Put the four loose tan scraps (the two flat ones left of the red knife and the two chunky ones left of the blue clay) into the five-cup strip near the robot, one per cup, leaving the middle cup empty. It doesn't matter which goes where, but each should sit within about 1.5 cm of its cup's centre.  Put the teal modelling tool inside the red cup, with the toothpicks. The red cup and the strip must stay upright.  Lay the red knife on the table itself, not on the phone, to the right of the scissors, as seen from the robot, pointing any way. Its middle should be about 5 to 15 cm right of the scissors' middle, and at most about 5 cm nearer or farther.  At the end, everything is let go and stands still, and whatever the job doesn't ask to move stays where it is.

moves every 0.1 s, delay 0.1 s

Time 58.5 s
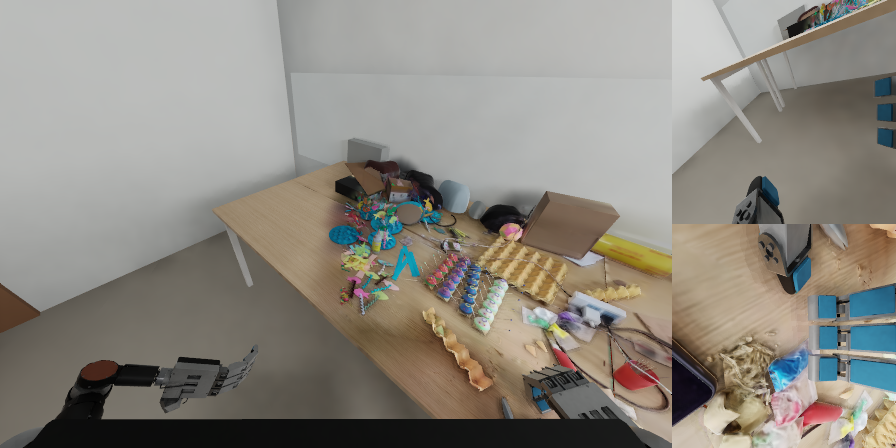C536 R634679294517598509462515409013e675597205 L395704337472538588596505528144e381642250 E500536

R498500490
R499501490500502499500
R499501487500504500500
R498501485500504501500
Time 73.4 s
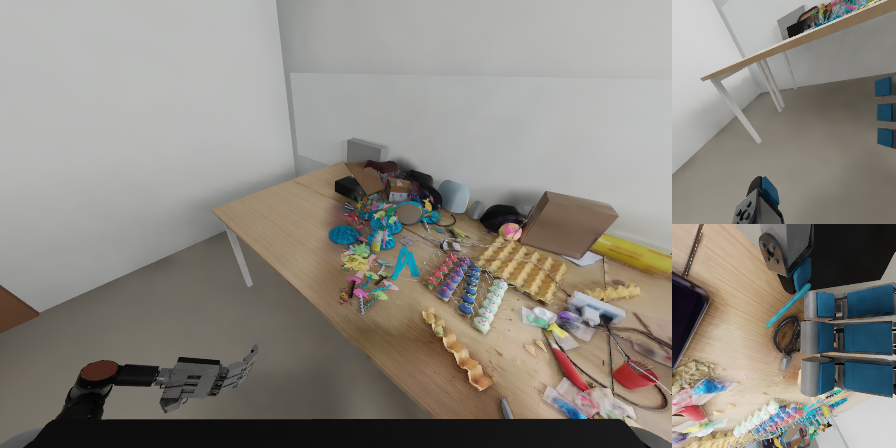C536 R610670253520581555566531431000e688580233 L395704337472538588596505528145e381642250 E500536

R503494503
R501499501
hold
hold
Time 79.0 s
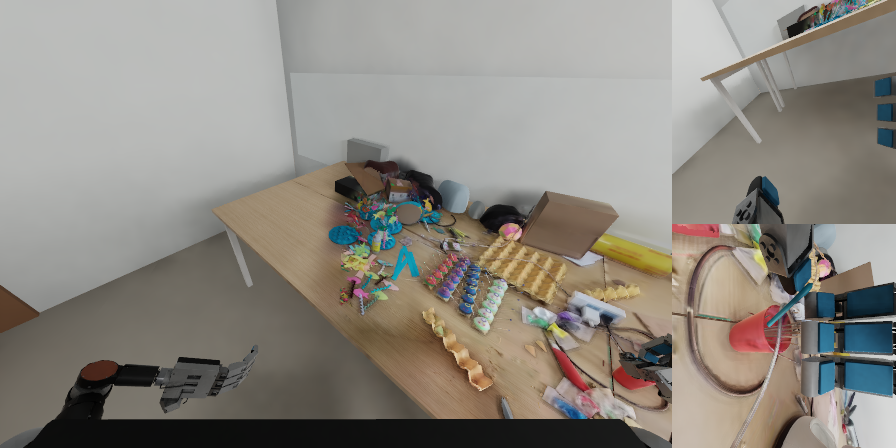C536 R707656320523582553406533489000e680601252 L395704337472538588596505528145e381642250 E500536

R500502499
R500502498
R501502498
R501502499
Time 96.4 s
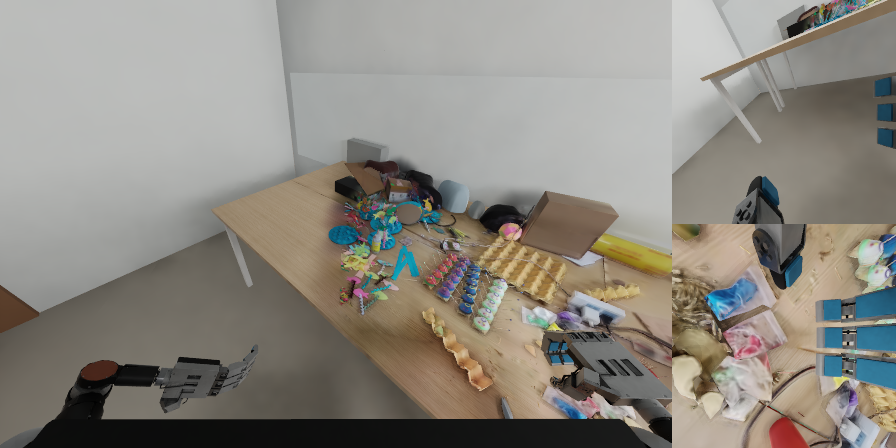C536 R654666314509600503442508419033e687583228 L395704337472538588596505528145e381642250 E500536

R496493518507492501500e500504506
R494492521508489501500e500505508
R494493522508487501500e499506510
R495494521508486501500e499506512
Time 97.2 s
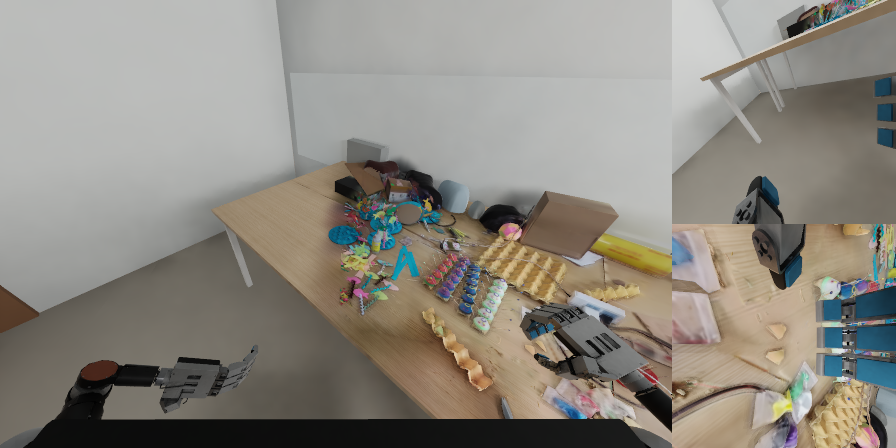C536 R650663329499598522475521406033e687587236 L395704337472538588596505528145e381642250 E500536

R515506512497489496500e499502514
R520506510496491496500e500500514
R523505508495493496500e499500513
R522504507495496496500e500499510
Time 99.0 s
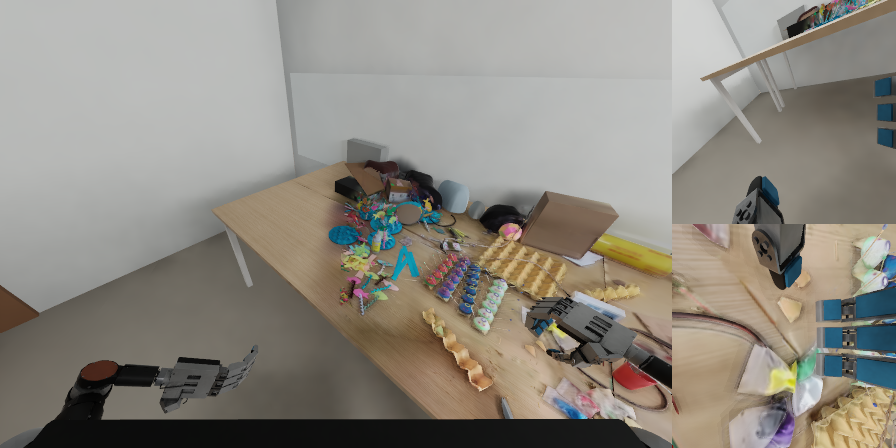C535 R667673336504599509495509401033e684593250 L395704337472538588596505528145e381642250 E500536

R503509502
R501509500
R500511500
R499508500
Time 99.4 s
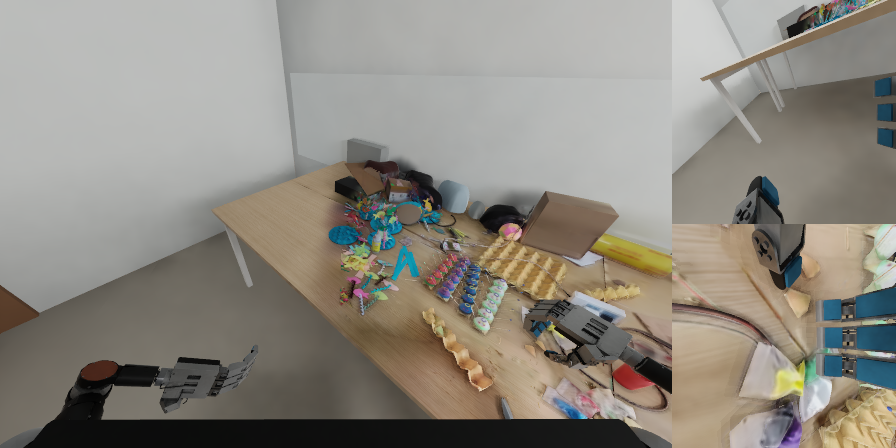C535 R668677337504599509495509401033e682597253 L395704337472538588596505528145e381642250 E500536

R499503500
R499502501500500500492
R498503503500500500492
R499503502
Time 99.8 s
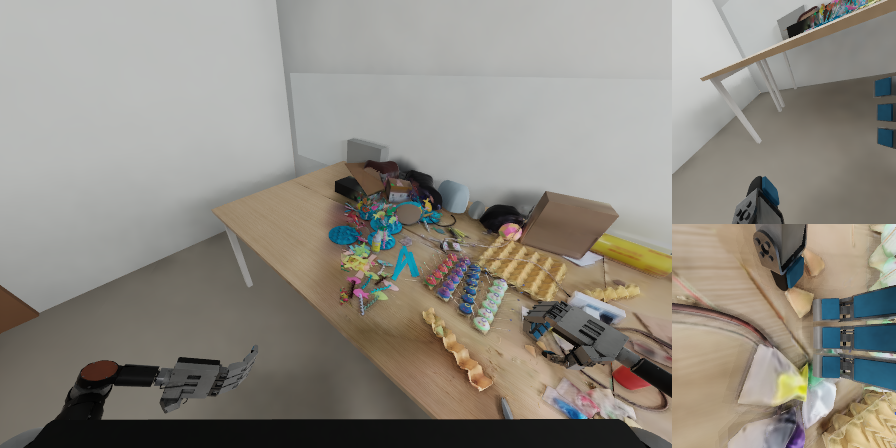C535 R668679338504600509495509401024e680599254 L395704337472538588596505528145e381642250 E500536

R500503500
R500502500
hold
R500501499500500500493
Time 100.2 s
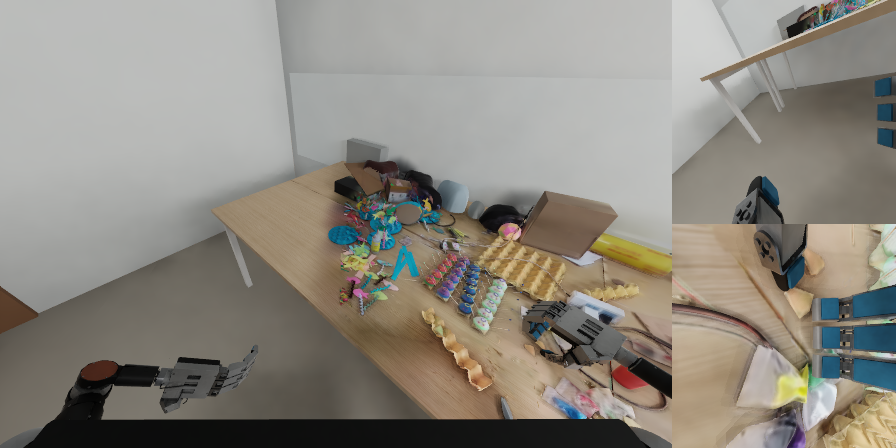C535 R667679338503600509495509401024e680600255 L395704337472538588596505528145e381642250 E500536

R500501499500500500493
R501500499
hold
hold
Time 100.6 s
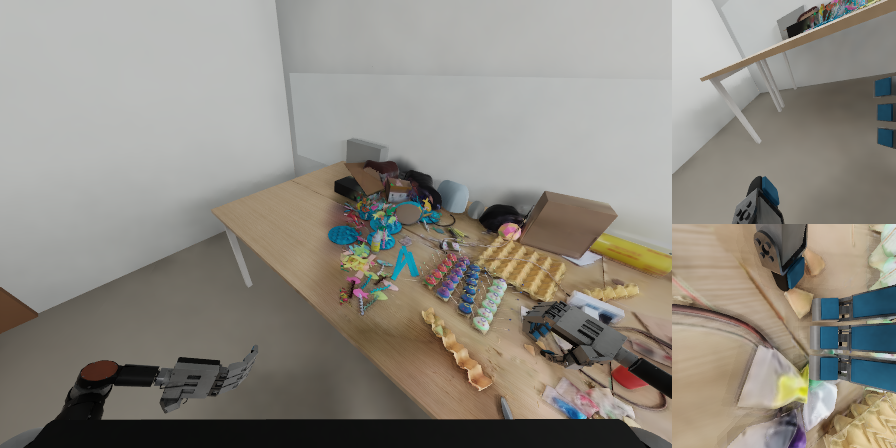C535 R667679338503600509495509401018e680600254 L395704337472538588596505528145e381642250 E500536

R500494500
R500488500
R500488500
R500489500
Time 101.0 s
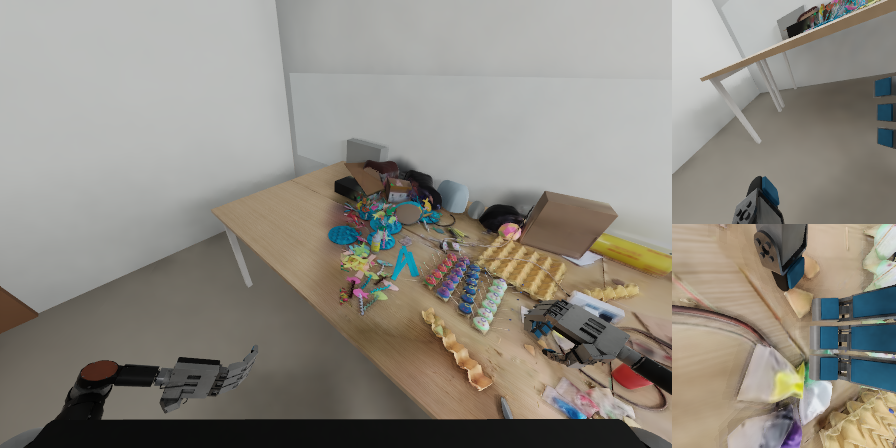C535 R667676338504600509495509401018e682597253 L395704337472538588596505528145e381642250 E500536

R501487500
R501486501
R500485501
R500485500
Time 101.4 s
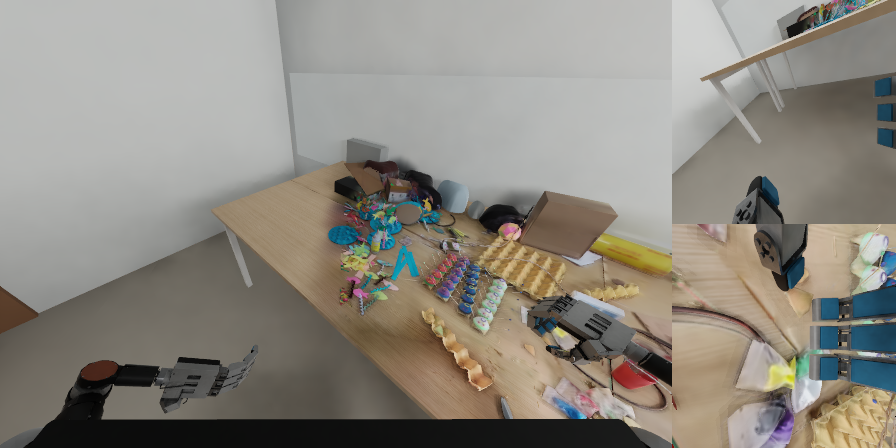C535 R667671338504600509495509401018e684592250 L395704337472538588596505528145e381642250 E500536

R501486500
R501486500
R500486500
R500492500
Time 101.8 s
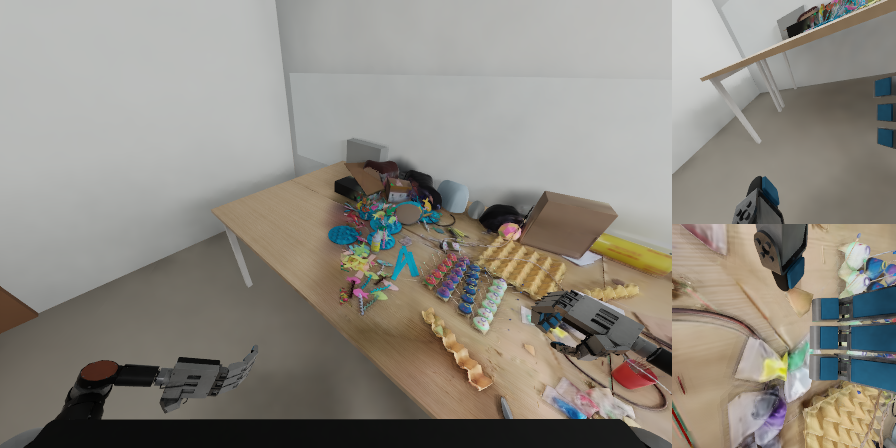C536 R667665338504600509495509401018e686588248 L395704337472538588596505528145e381642250 E500536

hold
hold
hold
R498500501e500500500
R493500502501499500500e500501501
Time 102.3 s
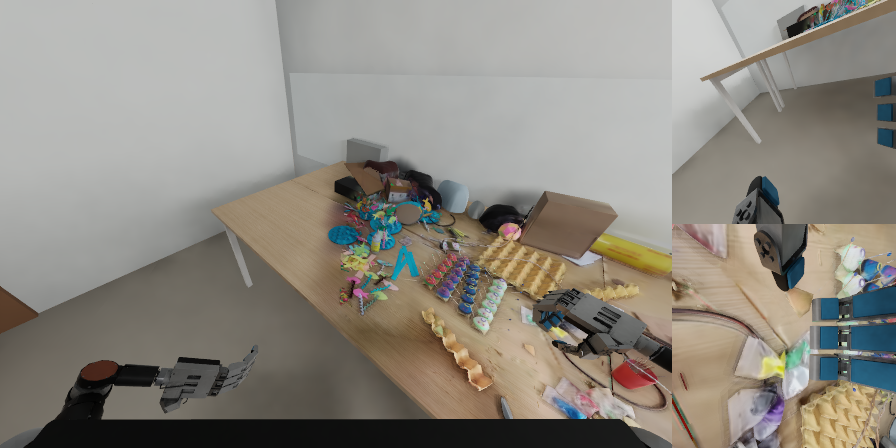C535 R667664338504600509495509401018e687587247 L395704337472538588596505528145e381642250 E500536

R487499504503499500500e499503502
R480498506505498501500e498504503
R474498507506497502500e497507504
R468497509507498502500e497508504
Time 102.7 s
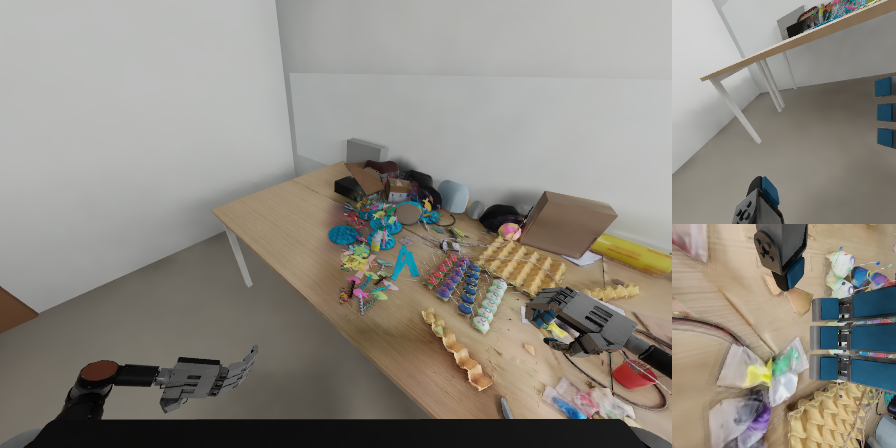C535 R661663340503599515497515401018e686588248 L395704337472538588596505528145e381642250 E500536

R464494510509498502500e497508504
R461493509509499503500e496509505
R458492509509500504500e495511505
R458490508510501504500e494512505
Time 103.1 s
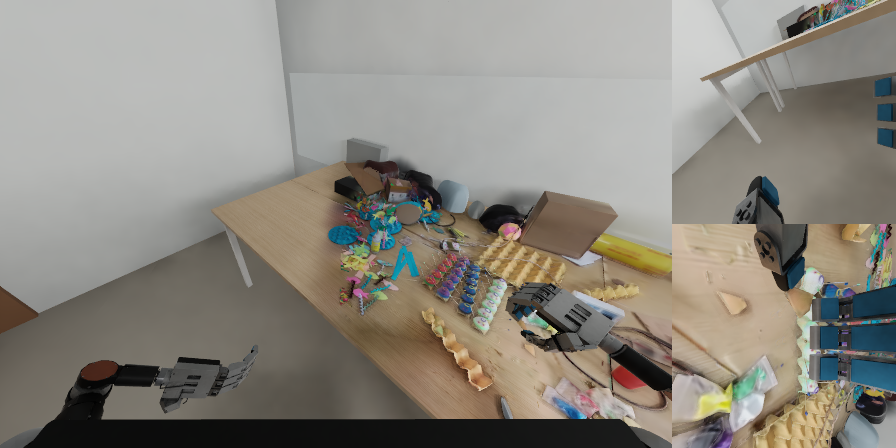C535 R645660345500596529498529404018e684592250 L395704337472538588596505528145e381642250 E500536

R458487507510502504500e494513505
R459487506509503504500e493513505
R462486506509506505500e492514505
R464487504507507505500e491515504
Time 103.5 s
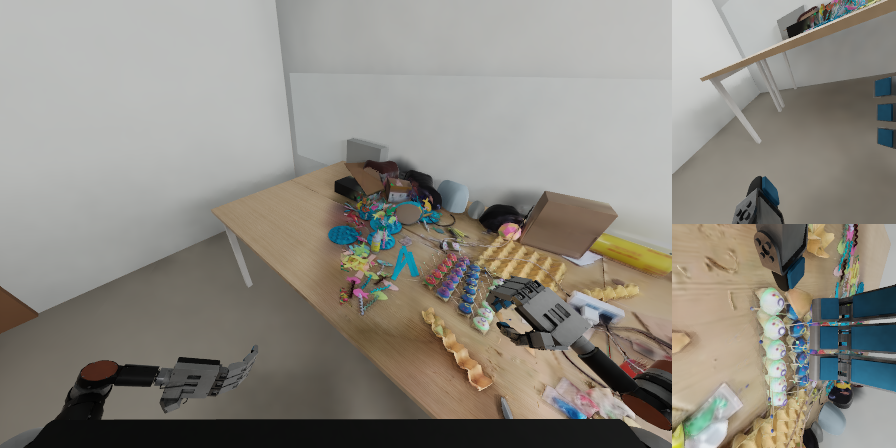C535 R628654349497590544491544411018e681598252 L395704337472538588596505528145e381642250 E500536

R468488502505508505500e491515503
R471488500504510505500e490515503
R475492498501511504500e490515503
R479495496499511504500e490515502
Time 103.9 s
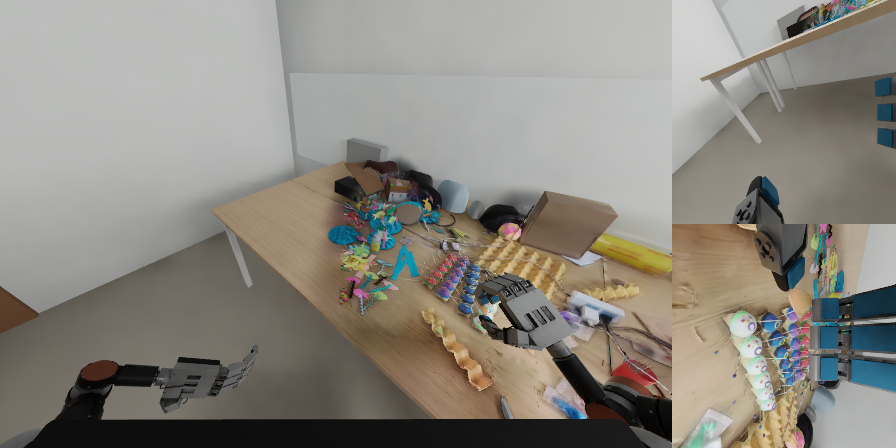C535 R615648350499586552476550417018e677604253 L395704337472538588596505528145e381642250 E500536

R482498494497511503500e489515501
R484503492495512502500e488515501
R486506489493511501500e488515501
R487509487491510500500e489514499
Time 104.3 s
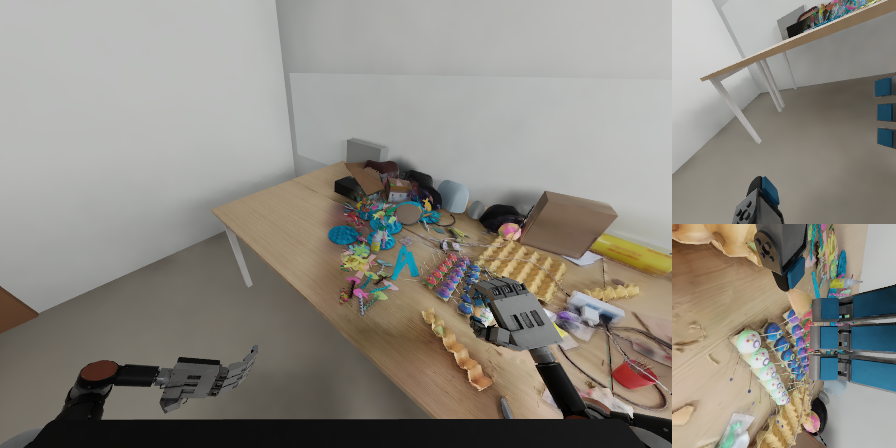C536 R609648347506588547459545420018e673611254 L395704337472538588596505528145e381642250 E500536

R488511485490509499500e488514499
R489513482489507499500e489512499
R490514480488506498500e489511498
R490514480488505497500e489511498
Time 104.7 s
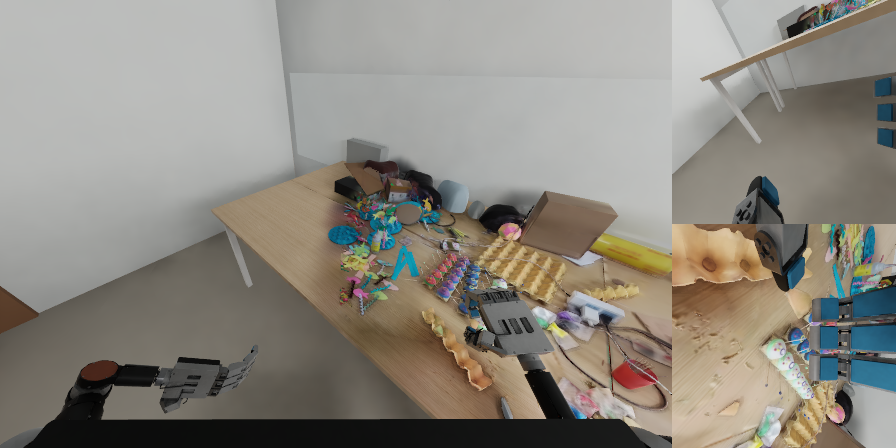C536 R605653340515594531450534420018e668616254 L395704337472538588596505528145e381642250 E500536

R489514479488504498500e489510498
R490513479488503498500e490509498
R491512480489501497500e492508498
R491510481490500497500e493507498
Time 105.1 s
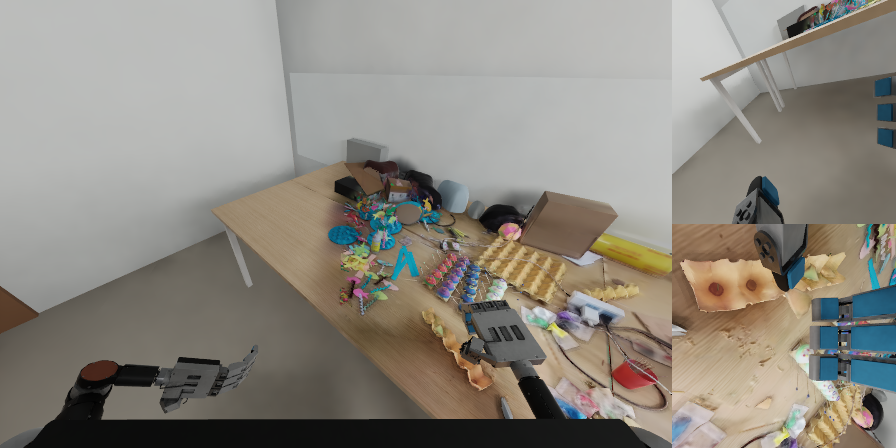C536 R601659332521597512447522418018e663620253 L395704337472538588596505528145e381642250 E500536

R492508484492500498500e494506498
R494507487494500499500e495504498
R496505490496500499500e497503499
R497502494497499499500e498502499
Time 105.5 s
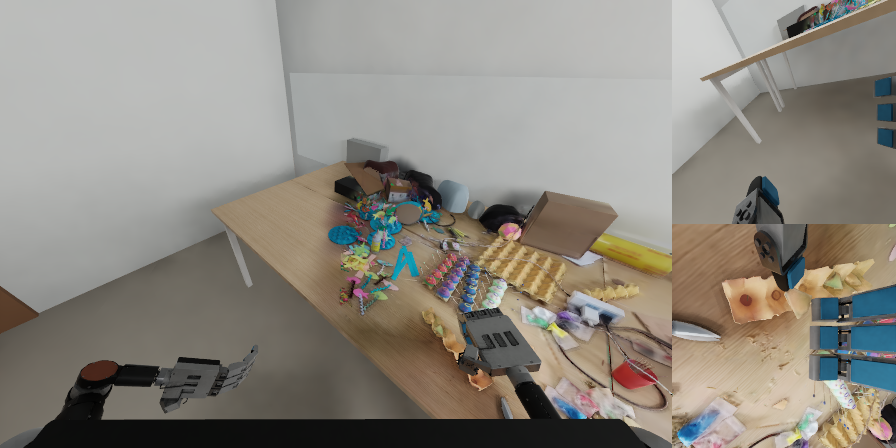C536 R598662325524597502447515416018e661623252 L395704337472538588596505528145e381642250 E500536

R498501498e500500499
hold
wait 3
R501504500
R501508500
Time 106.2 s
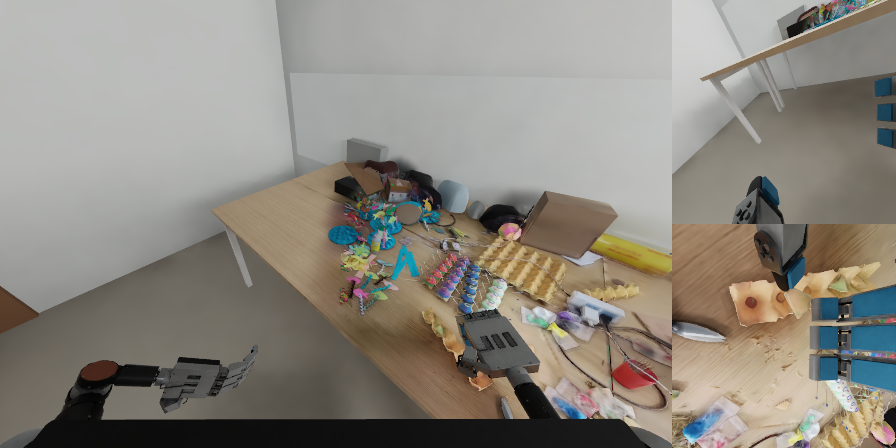C536 R598663324525597500448513416018e661623252 L395704337472538588596505528145e381642250 E500536

R500509500
R500508499e497505489
R500507499e497505487
R501506499
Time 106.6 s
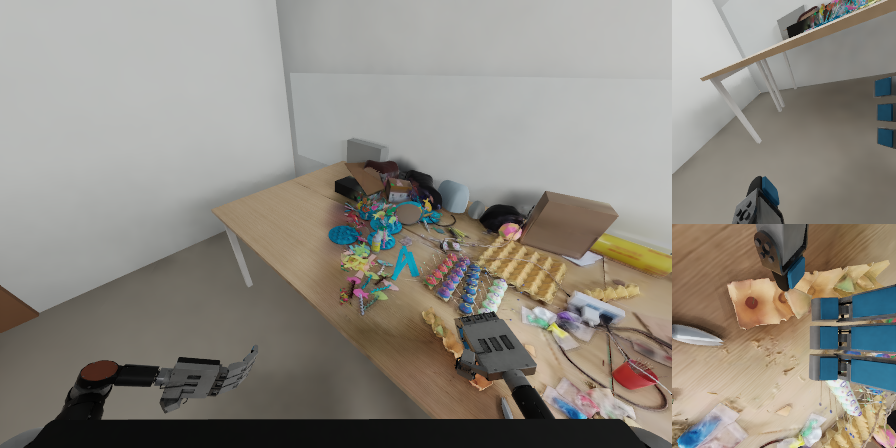C536 R598667324525597500448514416018e660624250 L395704337472538588596505528145e381642250 E500536

R500502500
hold
R500500500500500500512
R500500500500500500512
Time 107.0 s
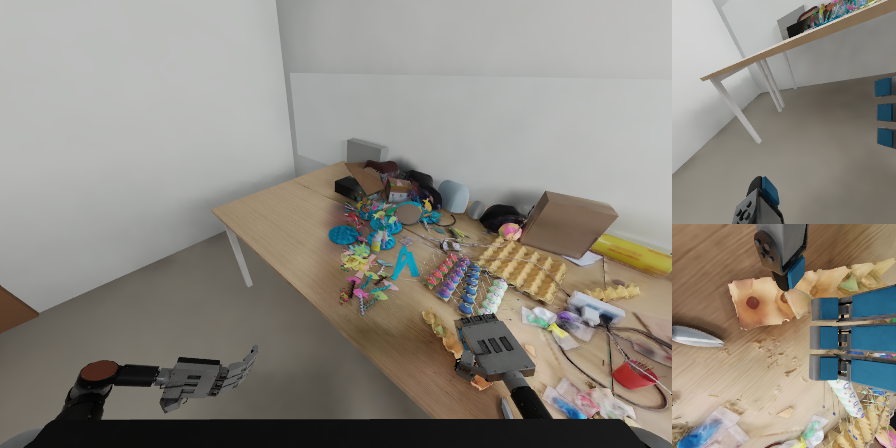C536 R598668324525597500448513416020e660624249 L395704337472538588596505528145e381642250 E500536

R500500500500500500505
hold
hold
hold
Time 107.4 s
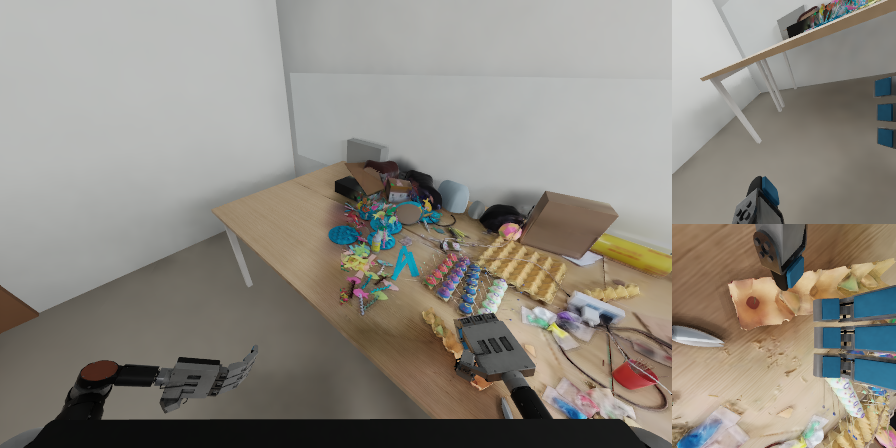C536 R598668324525597500448513416027e660624248 L395704337472538588596505528145e381642250 E500536

R500494500
R500488500
R500486500e498502491
R500489500500500500522e497504488
R500493500500501501521
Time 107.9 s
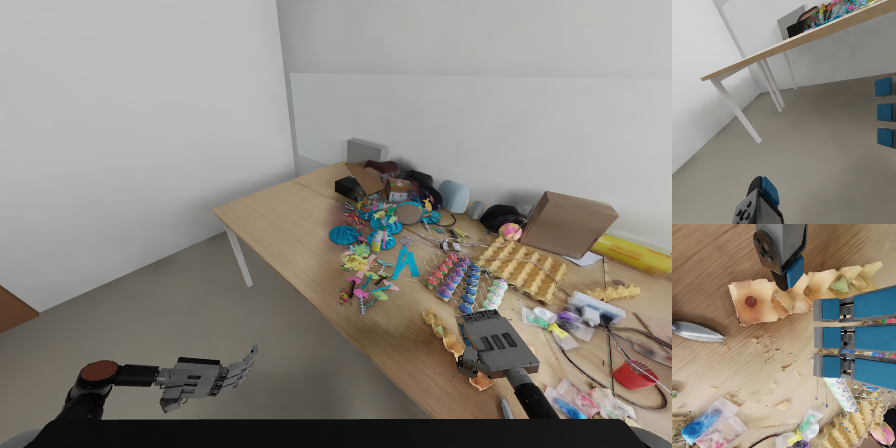C536 R598663324525597500448514415033e660624247 L395704337472538588596505528145e381642250 E500536

R500496500500501501509
hold
hold
hold
